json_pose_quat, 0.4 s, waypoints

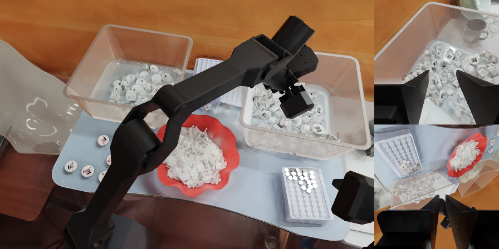R 196 -143 241, 52 46 -72, -15 88 45, 10. L 471 -79 151, 45 -55 -71, -83 -54 -11, 45. Camera 27 82 636, 48 13 -87, 26 -97 -1
{"right": {"position": [0.196, -0.143, 0.241], "rotation": [0.282, -0.007, 0.928, 0.244], "gripper": 0.010}, "left": {"position": [0.471, -0.079, 0.151], "rotation": [0.136, 0.802, -0.460, 0.356], "gripper": 0.045}}

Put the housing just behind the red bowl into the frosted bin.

{"right": {"position": [0.197, -0.143, 0.240], "rotation": [0.281, -0.005, 0.929, 0.242], "gripper": 0.011}, "left": {"position": [0.461, -0.057, 0.197], "rotation": [0.136, 0.801, -0.462, 0.356]}}
